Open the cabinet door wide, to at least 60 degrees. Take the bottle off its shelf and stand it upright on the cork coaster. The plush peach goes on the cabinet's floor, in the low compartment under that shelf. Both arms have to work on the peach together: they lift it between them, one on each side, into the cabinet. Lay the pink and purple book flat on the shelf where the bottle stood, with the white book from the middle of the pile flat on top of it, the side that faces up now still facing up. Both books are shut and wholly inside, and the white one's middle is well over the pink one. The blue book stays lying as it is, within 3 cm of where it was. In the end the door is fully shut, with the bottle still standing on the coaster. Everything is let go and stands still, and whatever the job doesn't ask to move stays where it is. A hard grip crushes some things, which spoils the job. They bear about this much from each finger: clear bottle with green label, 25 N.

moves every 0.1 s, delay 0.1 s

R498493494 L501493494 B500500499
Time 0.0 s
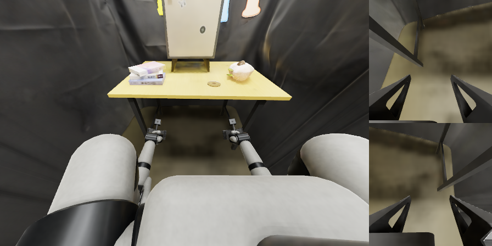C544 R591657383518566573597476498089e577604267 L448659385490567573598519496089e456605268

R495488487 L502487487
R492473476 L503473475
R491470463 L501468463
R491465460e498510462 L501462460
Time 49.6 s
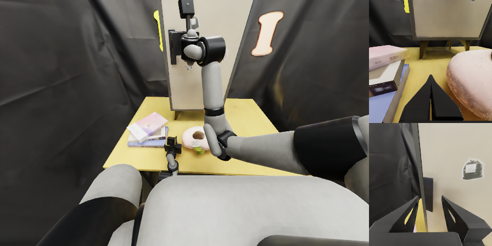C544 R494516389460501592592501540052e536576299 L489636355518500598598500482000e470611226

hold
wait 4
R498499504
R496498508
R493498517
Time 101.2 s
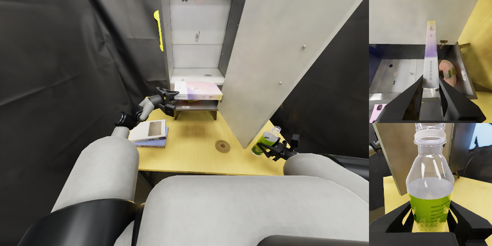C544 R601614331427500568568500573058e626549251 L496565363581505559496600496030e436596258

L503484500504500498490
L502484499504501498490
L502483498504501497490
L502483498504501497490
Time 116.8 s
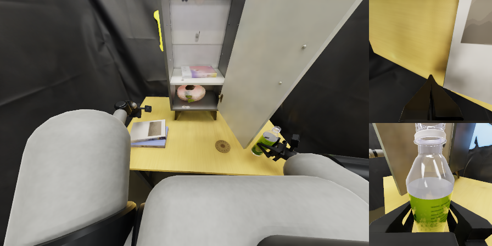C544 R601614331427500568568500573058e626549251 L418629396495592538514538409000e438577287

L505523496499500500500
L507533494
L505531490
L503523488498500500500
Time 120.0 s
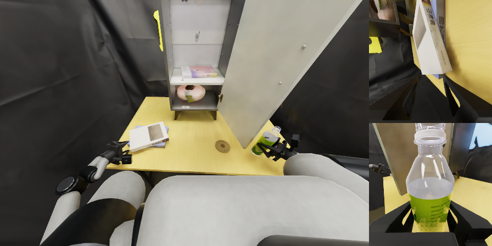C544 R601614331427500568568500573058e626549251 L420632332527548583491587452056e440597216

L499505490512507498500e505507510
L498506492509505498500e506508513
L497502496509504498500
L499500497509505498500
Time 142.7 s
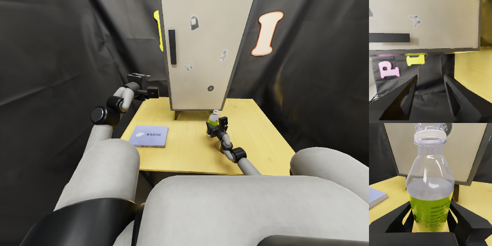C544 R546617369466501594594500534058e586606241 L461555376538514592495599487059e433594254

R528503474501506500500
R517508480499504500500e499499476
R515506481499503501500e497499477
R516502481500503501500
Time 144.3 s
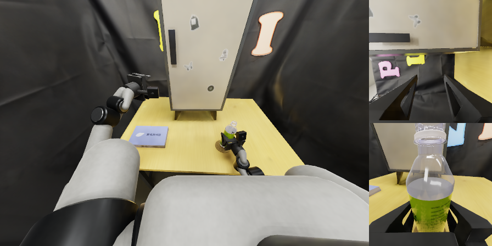C544 R565621351479500598598499521058e588603222 L461555376538514592495599487059e433594254

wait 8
R498504501
R496510503
R496515503
R497514503
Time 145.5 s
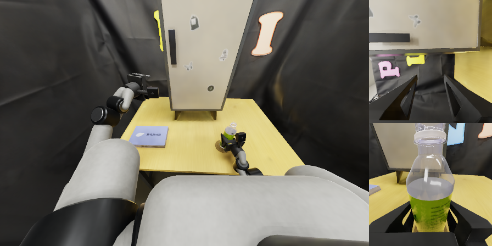C544 R565624351480501598598500520058e588603221 L461555376538514592495599487059e433594254

R499506503501499500515
R498503502501499500515
R498502501500499500523
R497501501500500500514
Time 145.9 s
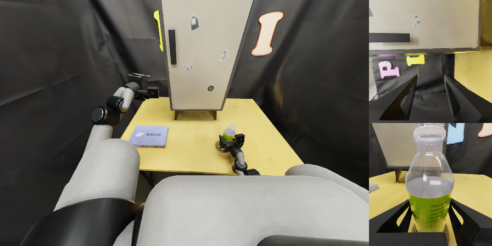C544 R565626351480501598598500520074e587604223 L461555376538514592495599487059e433594254

R497501500500499500508
R497500500
hold
hold
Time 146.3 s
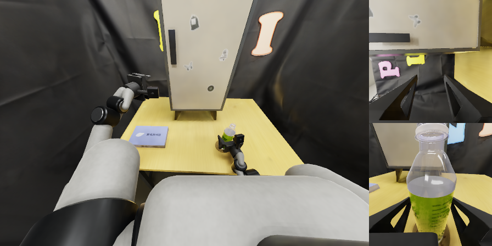C544 R564627351480501598598500520084e587604222 L461555376538514592495599487059e433594254

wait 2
R502500490
R504500480
R506500471
R505501471
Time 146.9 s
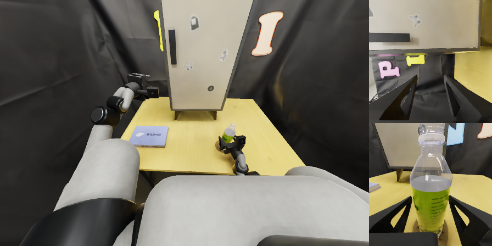C544 R566626348480500598598499520084e587603219 L461555376538514592495599487059e433594254

R504499475
R502498485
R501498488
R502496488e511490494
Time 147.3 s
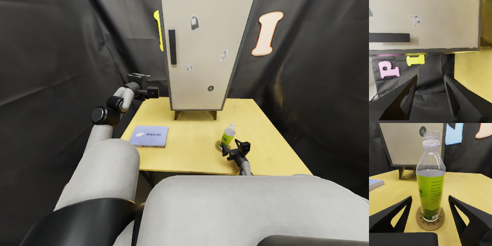C544 R567627340480501598598499520084e588600212 L461555376538514592495599487059e433594254

R502496488e512489494
R502497490
R502496491500501501500
R503496491
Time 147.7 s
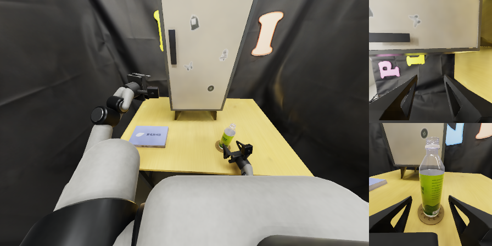C544 R567626336479501598598499521084e591597210 L461555376538514592495599487059e433594254

R503497491
R503497492e509492497
R501497495e510493500
R500497498
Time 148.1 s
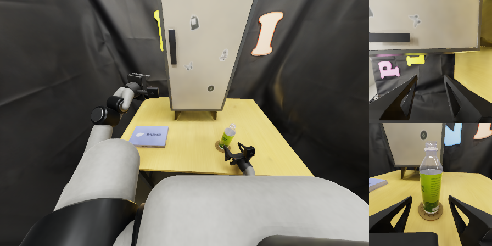C544 R568626333479500598598500521084e592595208 L461555376538514592495599487059e433594254

R500497499
R500497499
R500497499
R500498499
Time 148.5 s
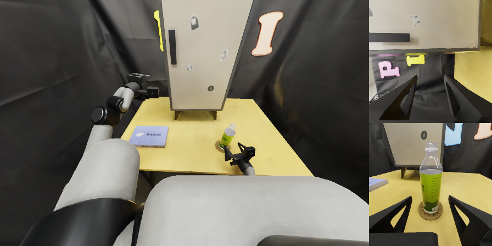C544 R568626333479500598598500521084e593595208 L461555376538514592495599487059e433594254

R500498499
hold
hold
hold
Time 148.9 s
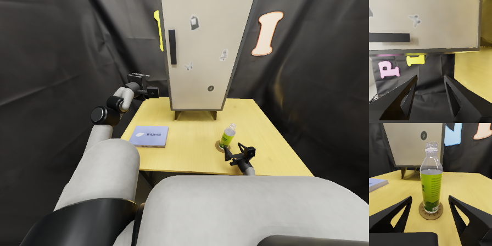C544 R568626332480500598598500520084e593595208 L461555376538514592495599487059e433594254

hold
hold
hold
hold
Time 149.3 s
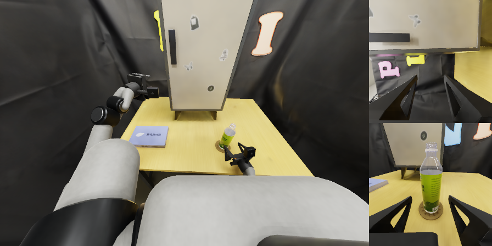C544 R568626332480500598598500520084e593595208 L461555376538514592495599487059e433594254

hold
hold
hold
hold
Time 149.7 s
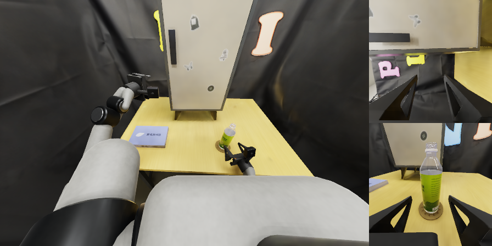C544 R568625332480500598598500520084e593595208 L461555376538514592495599487059e433594254

hold
hold
hold
hold
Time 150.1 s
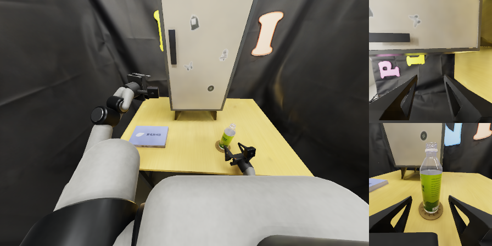C544 R568625332480500598598500520084e593595208 L461555376538514592495599487059e433594254

done
